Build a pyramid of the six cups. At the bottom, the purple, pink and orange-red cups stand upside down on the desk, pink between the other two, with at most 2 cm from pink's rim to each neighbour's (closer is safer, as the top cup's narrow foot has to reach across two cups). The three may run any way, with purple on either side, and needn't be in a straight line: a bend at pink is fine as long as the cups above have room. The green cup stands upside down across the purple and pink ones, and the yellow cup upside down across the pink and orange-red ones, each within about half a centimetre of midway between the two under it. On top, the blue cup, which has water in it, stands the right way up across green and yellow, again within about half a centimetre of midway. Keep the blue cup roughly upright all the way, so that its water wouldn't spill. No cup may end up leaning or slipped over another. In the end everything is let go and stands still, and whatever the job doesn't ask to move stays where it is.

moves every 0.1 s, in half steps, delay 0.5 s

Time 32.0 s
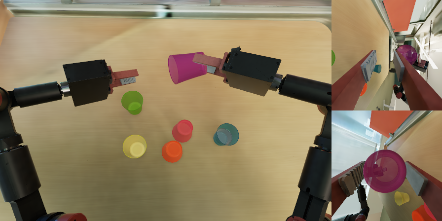C570 R524593314420539545551584520058e580604222 L481610313585537538539408503028e441605222

R515576490497502449490 L471544493495504552500
R515584490497504449490 L472544495495506552500
R516590491497504449490 L474542494493504551500
R512582492497504456490 L478536496495504542500
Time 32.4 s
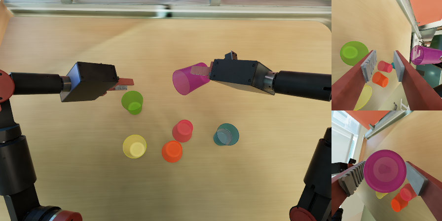C570 R526602312439565546578561517058e581602226 L476619311567566533569428504028e438603226

R510572493497502463490 L481534496497504534500
R508560494498500472490 L486530497497502524500
R505550497499502481490 L490526500499500516500
R502538499499502491490 L497524502500500507500
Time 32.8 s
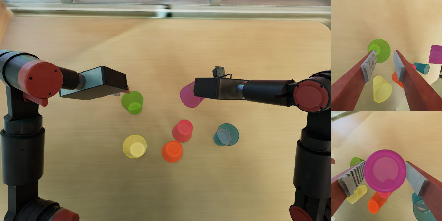C570 R531623310475586544597522513058e579600228 L470630310533591527594465504028e437599230

R500528500 L501526504
R500516500 L499514503
R501506497 L499504498
R500500500
